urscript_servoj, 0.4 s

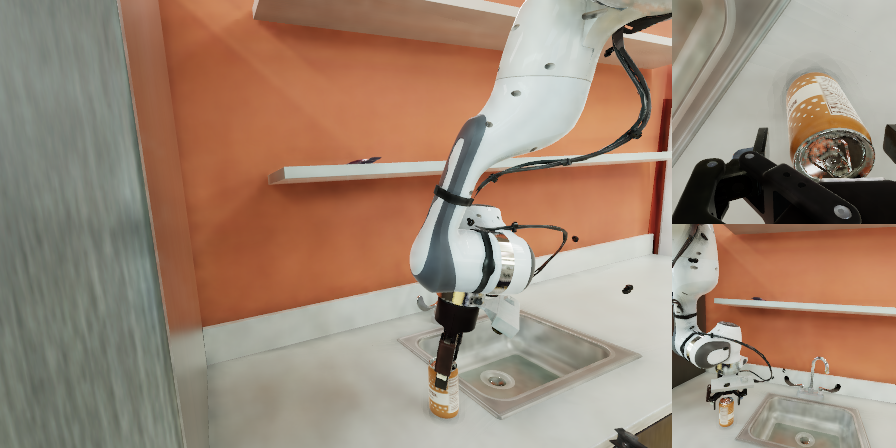R joints -10 16 14 -153 23 175 -61, 441 25 191, 13 11 -99, -64 77 0, 87. Camera -46 429 591, 92 -36 -13, -37 -93 -6
servoj([-0.1738, 0.2721, 0.2441, -2.6652, 0.3994, 3.0611, -1.0721])
rq_move(0)

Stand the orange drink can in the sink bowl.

servoj([-0.1781, 0.2723, 0.2564, -2.6615, 0.4095, 3.0628, -1.0748])
